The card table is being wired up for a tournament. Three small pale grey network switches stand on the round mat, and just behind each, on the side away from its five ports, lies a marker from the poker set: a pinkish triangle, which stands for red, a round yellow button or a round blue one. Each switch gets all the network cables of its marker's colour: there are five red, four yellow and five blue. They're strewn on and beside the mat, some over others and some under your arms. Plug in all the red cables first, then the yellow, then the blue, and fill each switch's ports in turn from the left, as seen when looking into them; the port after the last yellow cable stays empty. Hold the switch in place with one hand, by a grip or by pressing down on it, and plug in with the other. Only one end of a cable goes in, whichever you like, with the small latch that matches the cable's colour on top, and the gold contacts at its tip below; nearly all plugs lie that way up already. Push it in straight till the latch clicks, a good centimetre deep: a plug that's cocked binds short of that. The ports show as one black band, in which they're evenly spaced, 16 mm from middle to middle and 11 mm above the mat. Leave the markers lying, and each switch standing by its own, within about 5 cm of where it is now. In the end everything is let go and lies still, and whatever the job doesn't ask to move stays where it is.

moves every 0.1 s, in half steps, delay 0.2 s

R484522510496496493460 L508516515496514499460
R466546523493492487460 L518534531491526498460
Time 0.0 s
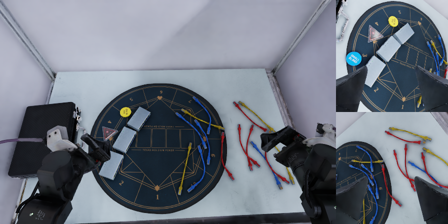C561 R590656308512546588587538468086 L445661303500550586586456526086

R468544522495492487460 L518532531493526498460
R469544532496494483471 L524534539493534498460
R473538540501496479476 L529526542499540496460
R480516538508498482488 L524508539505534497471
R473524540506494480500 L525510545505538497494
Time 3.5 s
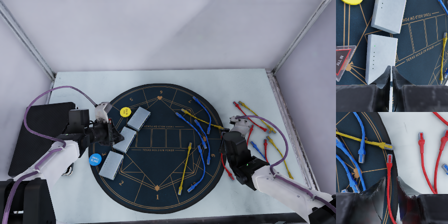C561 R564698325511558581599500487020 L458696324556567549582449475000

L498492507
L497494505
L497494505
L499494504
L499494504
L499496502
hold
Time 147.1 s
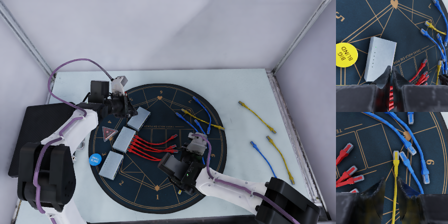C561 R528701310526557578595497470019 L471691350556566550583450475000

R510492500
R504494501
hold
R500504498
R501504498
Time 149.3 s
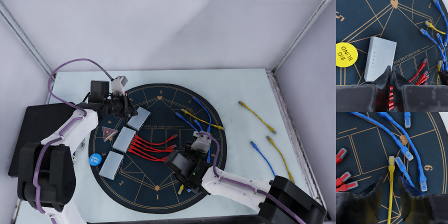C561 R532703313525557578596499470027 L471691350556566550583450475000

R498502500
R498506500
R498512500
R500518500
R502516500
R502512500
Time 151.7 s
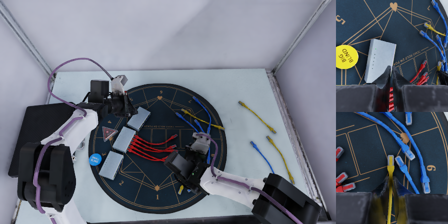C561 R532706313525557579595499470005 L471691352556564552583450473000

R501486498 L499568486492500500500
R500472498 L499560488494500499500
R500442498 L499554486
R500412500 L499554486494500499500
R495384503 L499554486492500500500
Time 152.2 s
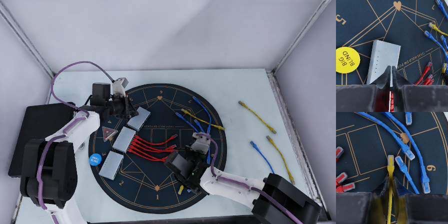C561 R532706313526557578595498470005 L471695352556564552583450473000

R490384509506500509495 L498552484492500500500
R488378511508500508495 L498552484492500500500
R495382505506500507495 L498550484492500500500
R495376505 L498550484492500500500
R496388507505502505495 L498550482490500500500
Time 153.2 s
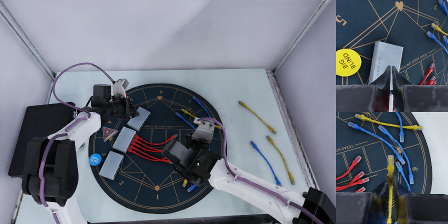C561 R531678313527559576595495471006 L471698353556564553583450473000

R483414506505478505494 L500526490
R474426510505462505494 L499512496
R465428517508452508494 L499512494
R458432522509444512494 L499512494
R459444524509442512494 L499510494
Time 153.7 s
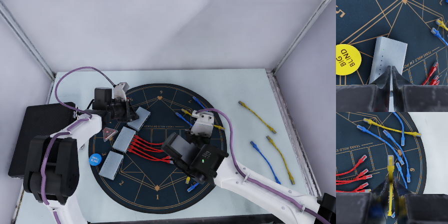C561 R528670313518560578598493483006 L471702351556565551582449474000

R453454526509440510494 L499512494
R444460526511438512494 L499512494
R440460525511436512494 L499512494
R438454525512436514494 L499510494
R435448528512436516494 L499510494
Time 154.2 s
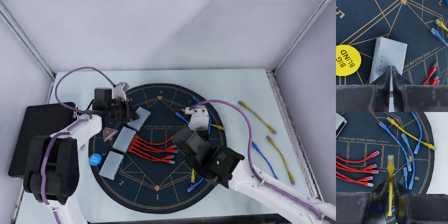C561 R524669316495563577599494512006 L471702351556565552582449474000

R434446526514436517494 L499510494
R436450524514436517494 L499510494
R435454522514436515494 L499510494
R435458522512434516494 L499510494
R435464522512434514494 L499510494
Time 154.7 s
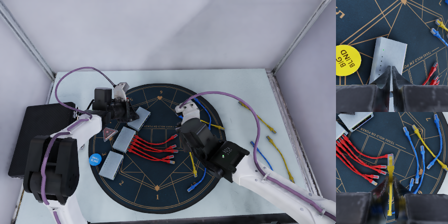C561 R517669319467564569590498544006 L471702351556565552582449474000

R435468522512434514494 L499510494
R434462524514434515494 L499510494
R430452525517434519494 L499510494
R431446529517432521494 L499510494
R427468532519448520494 L499510494
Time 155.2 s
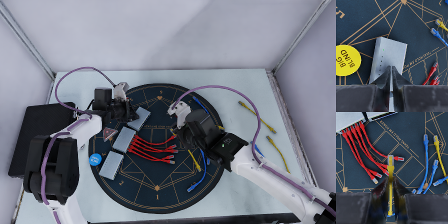C561 R511675320445567549568502574006 L471702351556565552582449474000

R426492534519464520494 L499510494
R426516532517478519494 L499510494
R438502531516486517494 L499510494
R441510529516490517494 L499510494
R443518526516490517494 L499510494
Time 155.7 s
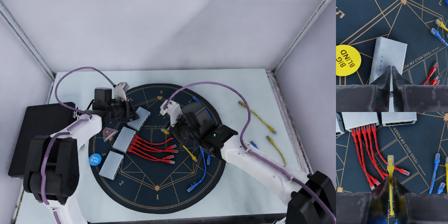C561 R503682325435565539554503584006 L471702351556565552582449474000

R441528527516492517494 L499510494
R448526523514492515494 L499510494
R450520522513494513494 L499510494
R450502524516494515494 L499510494
R449492527516494517494 L499510494
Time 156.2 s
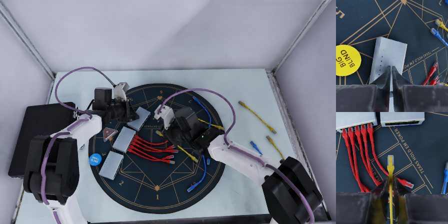C561 R499694327434565538552503585006 L471702351556565552582449474000

R451490526516496515494 L499510494
R455486525514496515494 L499510494
R457478525514496515494 L499510494
R459470526516496515494 L499510494
R457466527516496515494 L499510494
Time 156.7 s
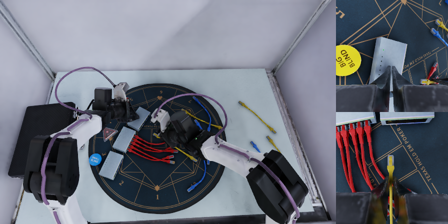C561 R496702328434565537551503586006 L471702351556565552582449474000

R457464527516496515494 L499510494
R456466529516498515494 L499510494
R456460529516498515494 L499510494
R458452529516498517494 L499510494
R461448528516498517494 L499510494
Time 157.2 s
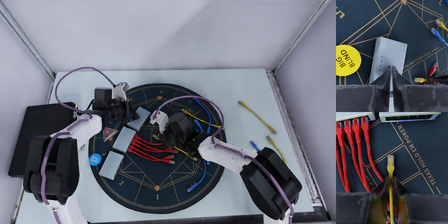C561 R495706328434565537551503586006 L471702351556565552582449474000

R463448525516498515494 L499510494
R463448525516498515494 L499510494
R465450525514498515494 L499510494
R468454522513498513494 L499510494
R478464518511498510494 L499510494
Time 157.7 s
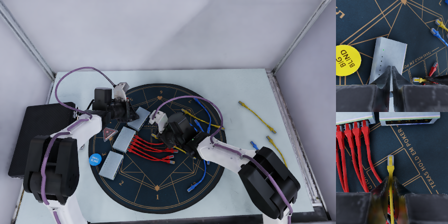C561 R493704329432563538550502586006 L471702351556565552582449474000

R487480507505498505494 L499510494
R496492501 L499510494
L499510494
L499510494
L499510494
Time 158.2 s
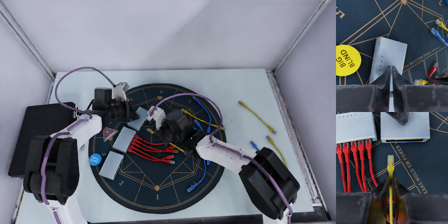C561 R490699332429558541550500587006 L471702351556565552582449474000

R492506502 L493530479487498505500
R485510506 L488546466480498509500
R481514507 L483558457474496510500
R483522504 L482568449470496511500
R490524500 L483572445468496512500
R489522505 L483570445468496512500
R487520507 L483570446468496512500
R485520508 L483570446468496512500
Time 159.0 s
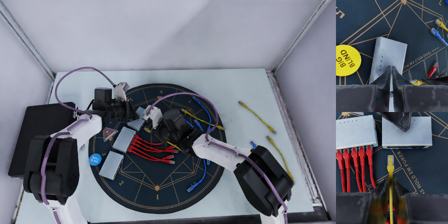C561 R486700333428557540549500587006 L471702351556565552582449474000

R487522505 L483570446468496512500
R489524505 L483570446468496512500
R495520503 L483570446468496512500
R499516502496504499494 L483570446468496512500
R504514501496504499494 L483568446468496512500
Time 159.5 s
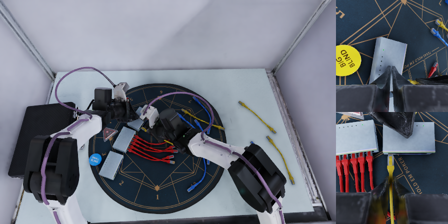C561 R483702335428556540548500588006 L471702351556565552582449474000

R504512501498504499494 L483568448468496512500
R504512501 L483568448468496512500
R504512501 L482568449468496512500
R504512501 L483568448468496512500
R499512504 L483568448468496512500
R495508505 L483568448468496512500
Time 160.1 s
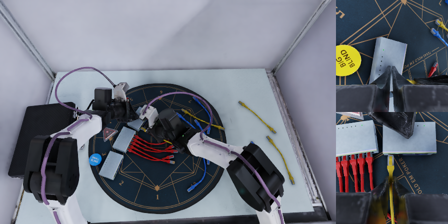C561 R482703335428557540549501587006 L471702351556565552582449474000

R493504506 L483568448468496512500
R495498503 L483568448468496512500
R496494501 L483568448468496512500
R498494500 L483568448468496512500
R498494500 L483568448468496512500
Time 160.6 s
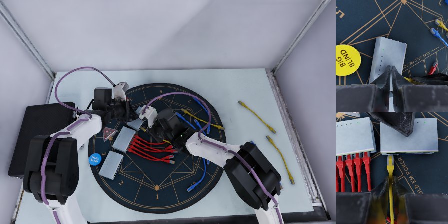C561 R482705335429558540550501587006 L471702351556565552582449474000

R498494500 L483568448468496512500
R498494500 L483568448468496512500
R498494500 L482568449468496512500
R498496500 L483568448468496512500
L483568448468496512500
L483568448468496512500
L483568448468496512500
L482568449468496512500
R498498500 L482568449468496512500
R497498503 L483568448468496512500
R495500503 L483568448468496512500
R495502503 L483568448468496512500
R485494508500500502494 L483568448468496512500
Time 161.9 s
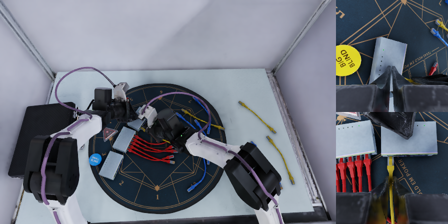C561 R482704336429557541550500587006 L471702351556565552582449474000

R476486512505498505494 L482568449468496512500
R469478516508498508494 L483568448468496512500
R463468519511498512494 L483568448468496512500
R467468516509498512494 L482568449468496512500
R473468515509498512494 L483568448468496512500
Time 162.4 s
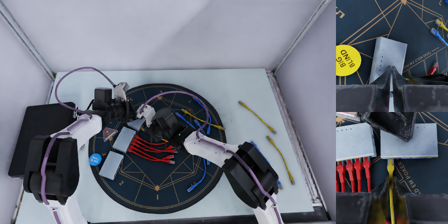C561 R480705337429558541550500587006 L471702351556565552582449474000

R481476509506498509494 L482568449468496512500
R485480508504498507494 L482568449468496512500
R489486505503498505494 L483568446468496512500
R493490504501498504494 L483568446468496512500
R496494501500500502494 L483568448468496512500
R498500500 L483568448468496512500
R500502500498500500494 L483568448468496512500
L483568448468496512500
L483568448468496512500
L483568448468496512500
L482568449468496512500
L483568448468496512500
L483570448468496512500
L482568449468496512500
L483568446468496512500
R500500500500500500514 L483568448468496512500
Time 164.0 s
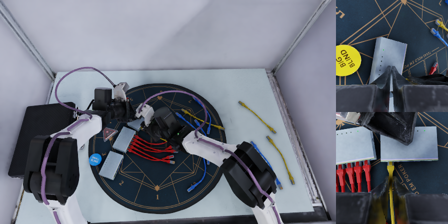C561 R479704337430558541550500586006 L471702351556565552582449474000

R502500500500498500506 L483570448468496512500
R505494497500498500505 L482568449468496512500
R510492491 L482568449468496512500
R516448490 L483568448468498512500
R520402487 L483568448468496512500
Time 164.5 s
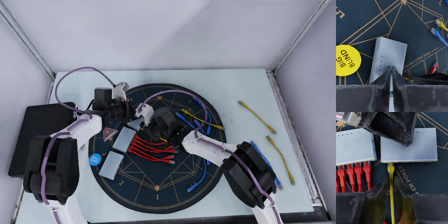C561 R479704337429558541550500587012 L471702351556565552582449474000

R548372484500502500500 L482568449468496512500
R569340486503506503500 L483568448468496512500
R559362490505506505500 L483568448468496512500
R580418489502508501500 L482568449468496512500
R596488479495510495500 L482568449468496512500
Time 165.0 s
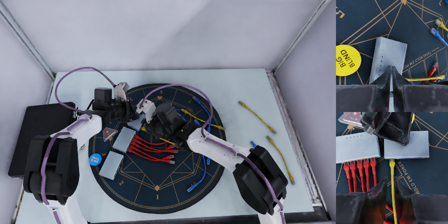C561 R483685337428555543551500586012 L471702351556565552582449474000

R614536468489512490500 L483568448468496512500
R593530476492510492500 L483568448468496512500
R586498483500510498500 L483568448468498512500
R582474491507508502500 L482568449468496512500
R597474485507510502500 L483568448468496512500
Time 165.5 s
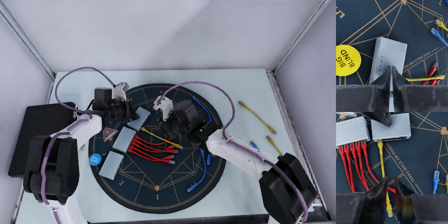C561 R499688334434560544557502582012 L471702351556565552582449474000

R578478491507508502500 L483568448468496512500
R578482491507508502500 L483568448468496512500
R579488487507506502500 L482568449468496512500
R596496479506508501500 L483568448468496512500
R579492485506506501500 L483568448468496512500
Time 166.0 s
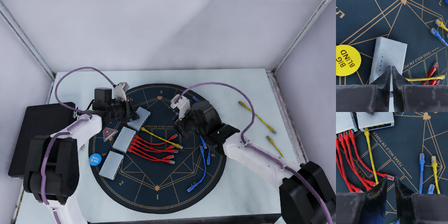C561 R512686333436559549563503578012 L471702351556565552582449474000

R578486489508506500500 L483568448468498512500
R577488488508504500500 L483568448468496512500
R594498479506506499500 L483568448468496512500
R580498483506506499500 L482568449468496512500
R576496484506504499500 L482568449468496512500
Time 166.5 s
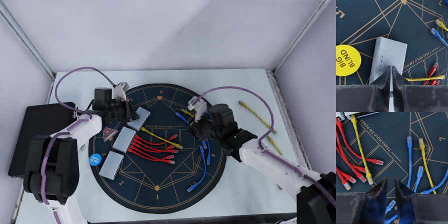C561 R528686332440559554569503572012 L471702351556565552582449474000

R575498480506504499500 L483568448468496512500
R591504476504506499500 L483568448468496512500
R577504477504504499500 L483568448468498512500
R575500478506504499500 L483568448468498512500
R574504474505502497500 L482568449468496512500
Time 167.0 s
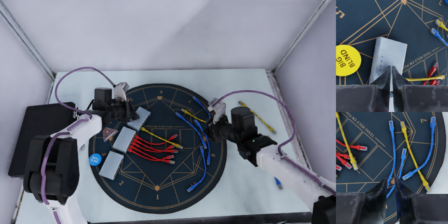C561 R544685332445558560575503566012 L471702351556565552582449474000

R588510471503504497500 L483568448468496512500
R572508476 L483568448468496512500
R572510474501502498500 L482568449468496512500
R571514469499500496500 L482568449468496512500
R585518461497502497500 L483568448468498512500
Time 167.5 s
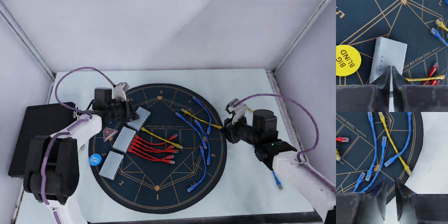C561 R557684332449556565579502561012 L471702351556565552582449474000

R569518463 L483568448468498512500
R567518461495502497500 L483568448468496512500
R564522458496500499500 L482568449468496512500
R580524456494502499500 L482568449468496512500
R564524458494502499500 L483568448468496512500
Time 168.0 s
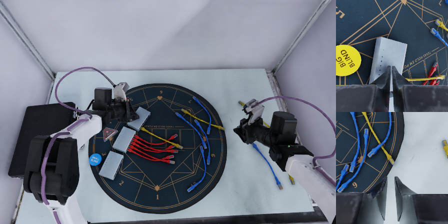C561 R572684331453555568582500557012 L471702351556565552582449474000

R560522459496500499500 L483568448468498512500
R558522457496500499500 L482568449468496512500
R572522456494502499500 L483568448468496512500
R558522459494502499500 L483568446468498512500
R552522461494500499500 L483568448468496512500
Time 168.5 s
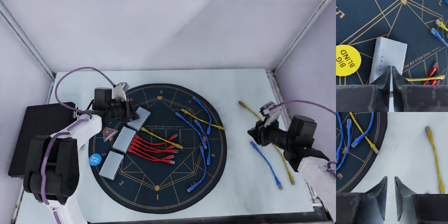C561 R587685330458555572586500551012 L471702351556565552582449474000

R553520465494498501500 L483568448468498512500
R570518465494500501500 L483568448468498512500
R557518470 L483568448468496512500
R554520475496500501500 L482568449468496512500
R552524475497500503500 L483568448468498512500
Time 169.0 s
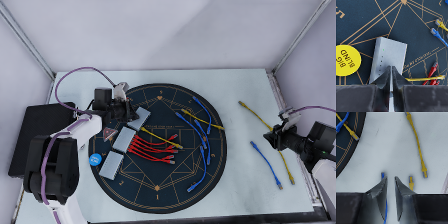C561 R605686326465556575590500543012 L471702351556565552582449474000

R560526475497502503500 L483568448468498512500
R553522479 L483568448468496512500
R524532482 L483568448468496512500
R501540485499492504500 L483568448468498512500
R492548485497492505500 L482568449468498512500
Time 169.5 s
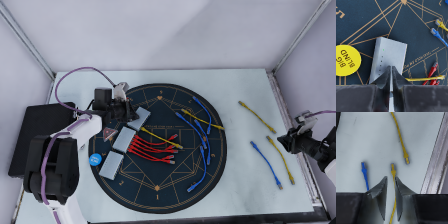C561 R617689325470557576593499538012 L471702351556565552582449474000

R491550488499494504500 L483568448468496512500
R492546483499494502500 L483568448468496512500
R491544480499494502500 L483568448468496512500
R491542480499494502500 L482568449468496512500
R489540478499496504500 L483568448468498512500
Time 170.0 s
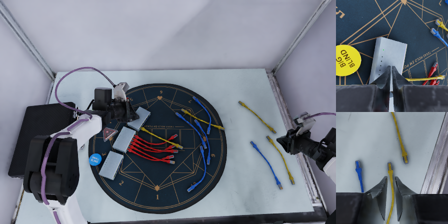C561 R617694326468557576592500539012 L471702351556565552582449474000

R489542478497496505500 L483568448468498512500
R486540477497496505500 L483568448468496512500
R487534479497494505500 L483568448468496512500
R484528477497494505500 L483568448468498512500
R484524477497494505500 L481568447468498512500
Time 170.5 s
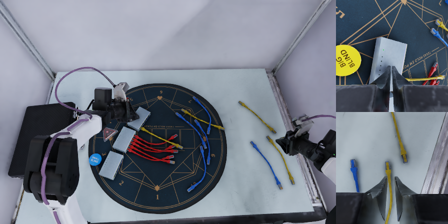C561 R618698326468557576592499539012 L471702351556565552582449474000

R484522477497496505500 L483568448468498512500
R484522475497496505500 L483568448468496512500
R484524475497496505500 L482568449468496512500
R484520477497496505500 L482568449468498512500
R491510488 L483568448468498512500
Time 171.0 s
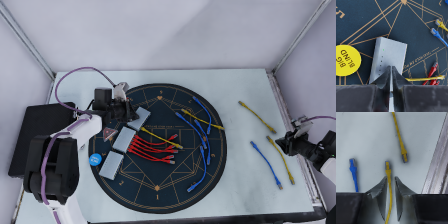C561 R618700324467557575592500540012 L471702351556565552582449474000

R495502497 L483568448468496512500
L483568448468496512500
L483568448468498512500
L482568449468498512500
L483568448468496512500
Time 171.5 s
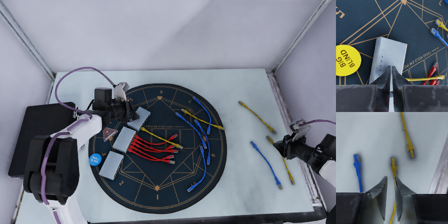C561 R616701323465557575591501541012 L471702351556565552582449474000

L482568449468496512500
R505508503500500500516 L483568446468498512500
R508516506498500500516 L483568448468498512500
R510520508498500500512 L483568448468496512500
R508520506 L483568448468498512500
R508514508 L483568448468498512500
